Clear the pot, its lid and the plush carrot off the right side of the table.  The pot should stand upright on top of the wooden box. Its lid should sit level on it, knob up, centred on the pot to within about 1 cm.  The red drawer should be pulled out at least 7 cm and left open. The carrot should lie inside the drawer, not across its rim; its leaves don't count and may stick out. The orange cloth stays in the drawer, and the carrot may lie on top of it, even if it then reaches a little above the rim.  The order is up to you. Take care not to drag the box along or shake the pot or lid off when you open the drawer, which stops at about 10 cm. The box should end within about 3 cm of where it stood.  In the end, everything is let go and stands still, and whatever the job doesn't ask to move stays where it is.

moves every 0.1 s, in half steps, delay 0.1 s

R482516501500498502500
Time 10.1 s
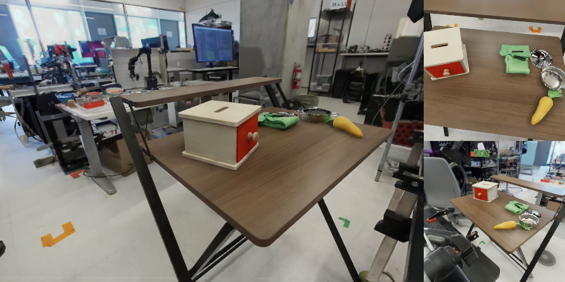C523 R592490355448568551570500572074

R462532499503496504500
R443554500503494504493
R433580495500494502493
R436594501498496498500
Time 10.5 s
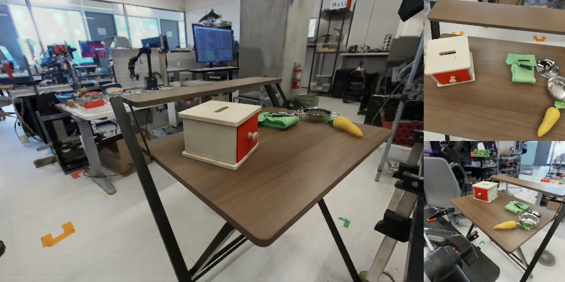C523 R586491354442564551566501575067

R434596507498498498500
R435592509500500500500
R433588510502500502500
R432590508502500502492
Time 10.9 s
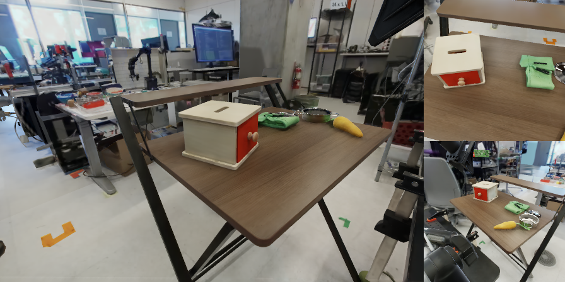C523 R575501354439562548563502578068

R434590507502500500492
R436590505502500500500
R438592505502500500500
R438594503502500502500
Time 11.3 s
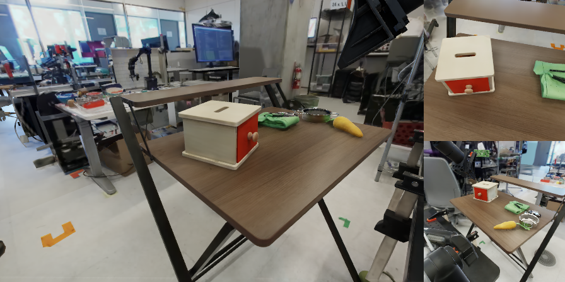C523 R564510354435560547559502580060

R440596503502500500500
R441596500502498500492
R441596500502498500492
R441592500502498502500
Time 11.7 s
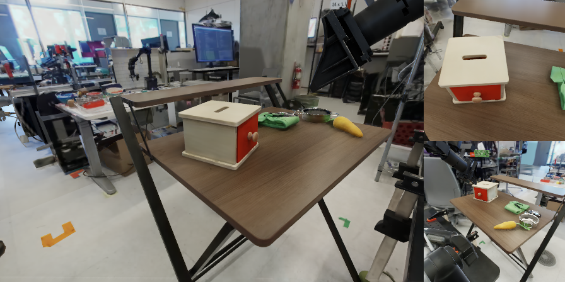C523 R552520354432557546556501583052

R462570501
R466560503502502500500
R466548505504502501500
R462552503
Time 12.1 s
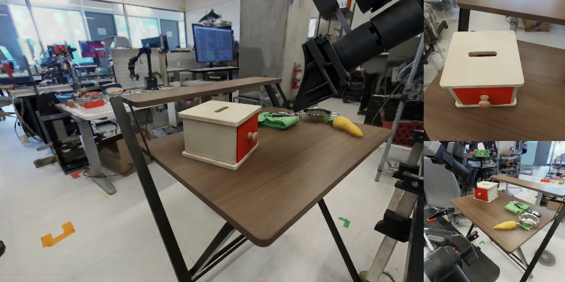C523 R545529354430555544554501584053

R466554501502502500500
R474548502
R482540505
R485536506500502498494
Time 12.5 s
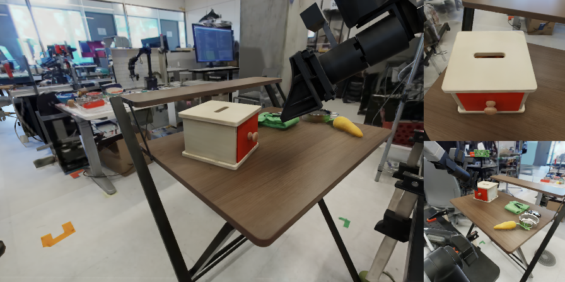C523 R540533353428554544553501585053

R486536504500502498494
R488540500
R490544497
R489546495499502494500
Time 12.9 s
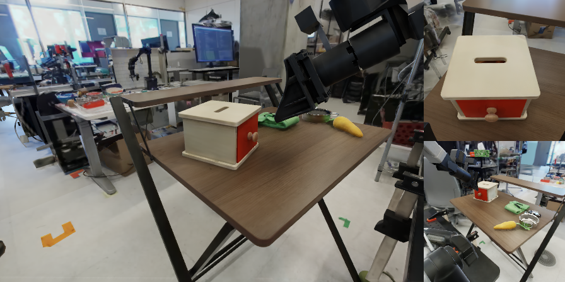C523 R537534354427552545553501585047

R493544497499502494500
R498540500499502494500
R502536502499504494500
R504534501499504494500
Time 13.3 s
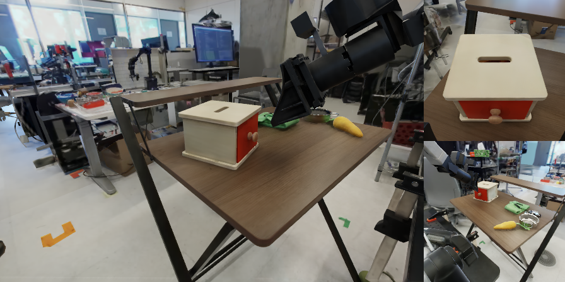C523 R536535354426551544552501586047

R504534501499504492500
R506536501497504492500
R506532499497502492500
R506522497497502494500
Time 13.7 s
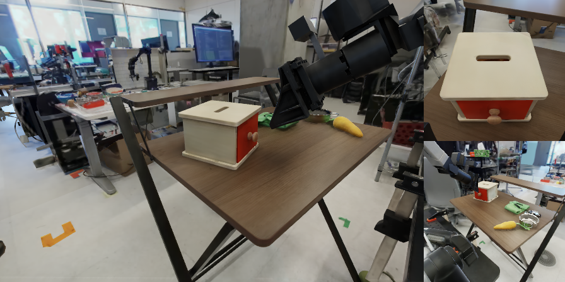C523 R536538354427552545553501585047

R504510497
R504504497
R502504498
R504504499
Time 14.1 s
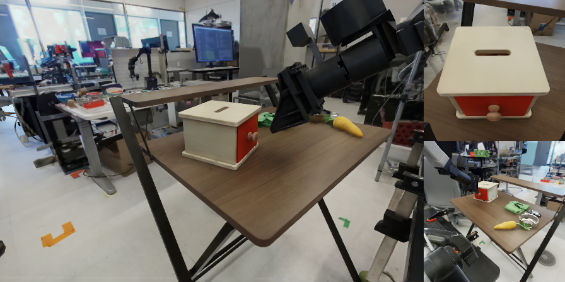C523 R536539354428553545553500585047

R504504499
R504504499
R504504497
R504504497
R504504499
R504504497
R502504500
R502502500
R502504498
R502502500
R502502500
R485516508
R472524516
R468526519
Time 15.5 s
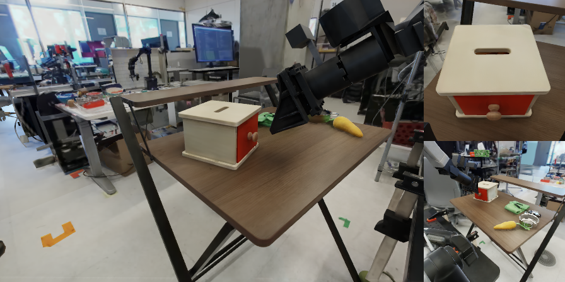C523 R535540354429554545553500585047

R472524518
R472514516
R470506516
R474504514
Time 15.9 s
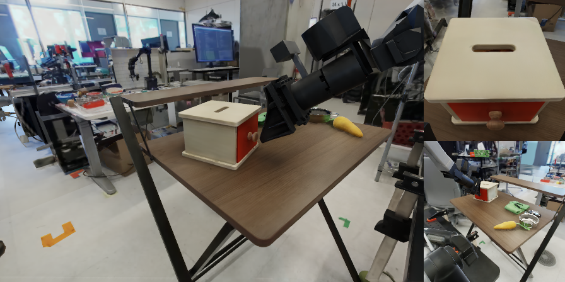C523 R531546356429555544553500585047

R479504511
R481504511
R481504511
R481506511
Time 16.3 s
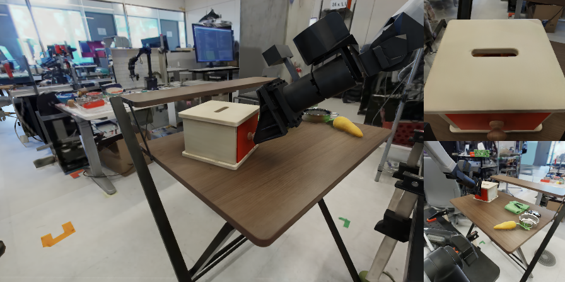C523 R528547358429555545553500585047

R485504510
R489504510
R493502507
R495500505
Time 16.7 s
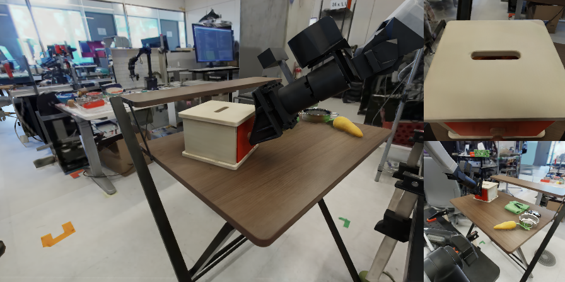C523 R526548358429554545553500585047

R495500505
R497498505
R497500505
R497498505
R497498505
R499498504
R501498504
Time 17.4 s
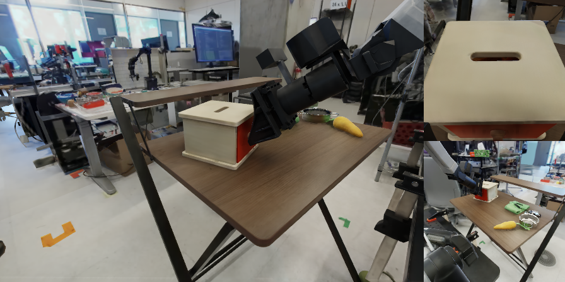C523 R526548359429554545553500585047

hold
hold
hold
hold
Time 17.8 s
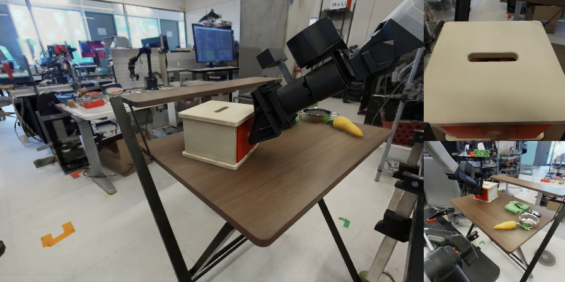C523 R526548360429554545554500584047

R498498498502500502460
R498498498502500502460
R498498498502500502466
R498498498500500500480
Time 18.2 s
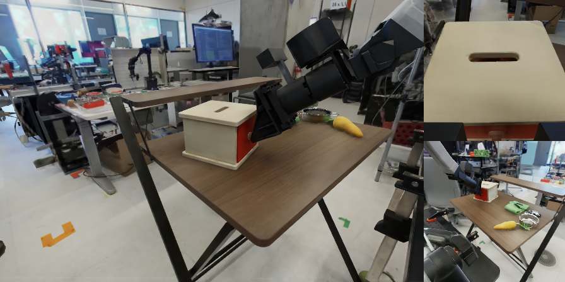C523 R526548359429554545553500585019

R498498500502500500480
R498498498502500500480
R511500492
R522500485
R543500474
R561502463
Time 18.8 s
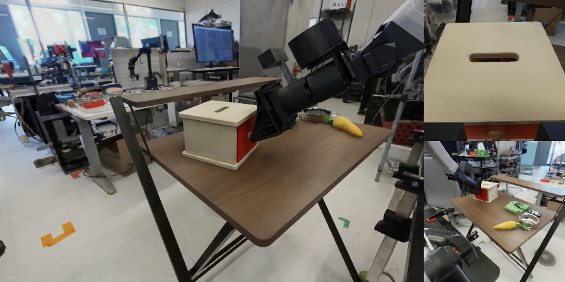C523 R526548359428552545553501585019

R572502455
R573502457
R554500470
R551500473
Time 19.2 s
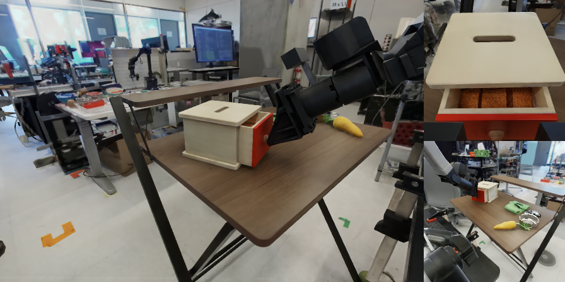C523 R535548354427552545553501585019

R547500473
R550500471
R541500476
R535500479
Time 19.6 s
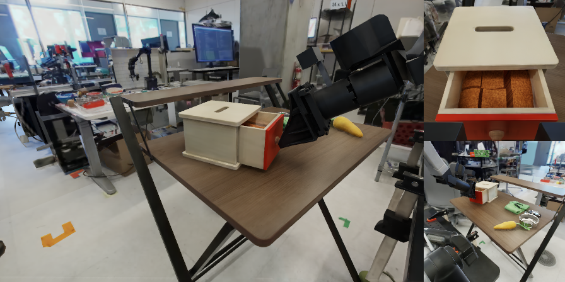C523 R540548351427552545553501585019

R534500481
R535500479
R532500481
R532500481
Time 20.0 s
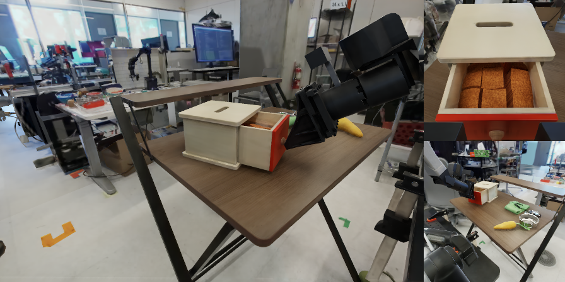C523 R542548349427552545553501585019

R532500481
R534500481
R528500484
R524500486
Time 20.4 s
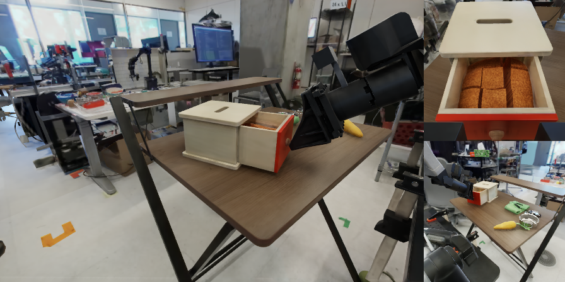C523 R544548348427552545553501585019

R521500489
R521500489
R521500489
R521500489
R517500490
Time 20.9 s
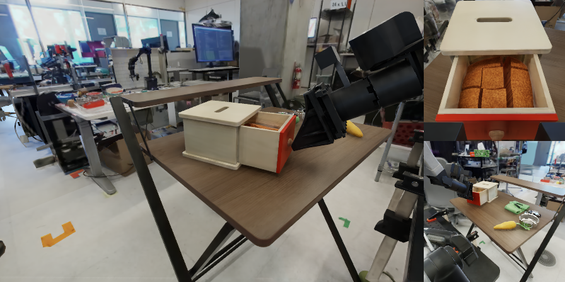C523 R545548348427552545553501585019

R511500494
R508500497
R504500499
hold
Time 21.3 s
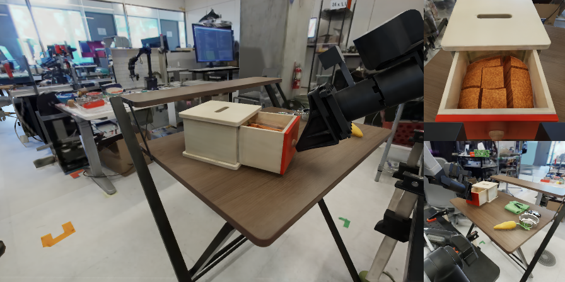C523 R547548346428553545553500585019

hold
hold
hold
R500498502500500500524
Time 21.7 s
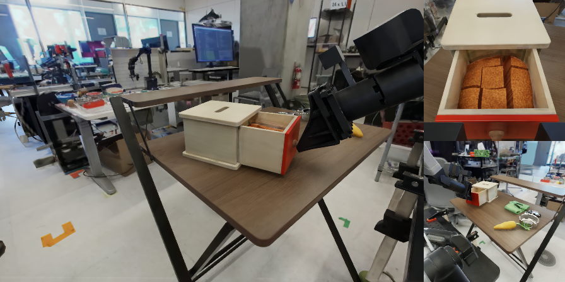C523 R547548346429554545553500585019

R500498502500500500525
R500500502500500500524
R496496503
R492492503
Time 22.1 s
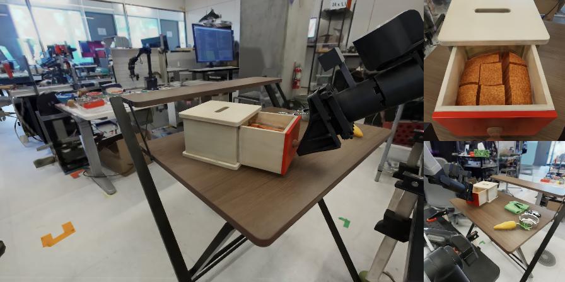C523 R548549346430555545554499584045

R492492503
R492492503
R511474490
R527458478
R553442472501500504500
R569442472498502502500
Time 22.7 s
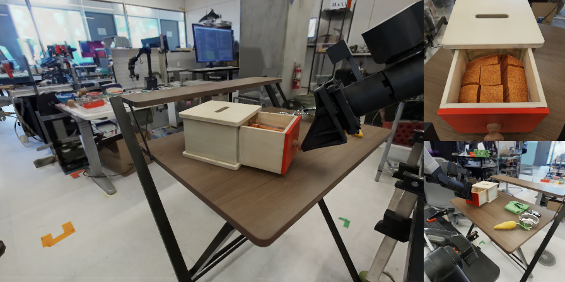C523 R550544345429553546554500584044

R580466495496518499500
R588494520493532493500
R570516526493532491500
R577530544490534489505
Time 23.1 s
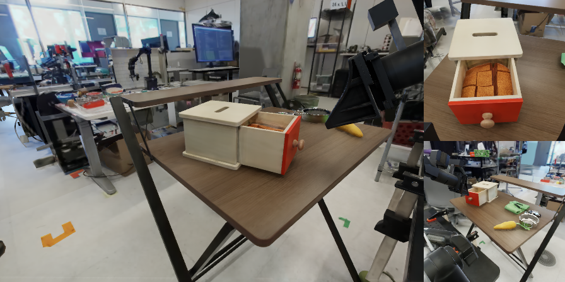C523 R559534344429550551558500581044

R578532553491534491505
R584526563493536493500
R565520547493528495500
R561518546495528497500
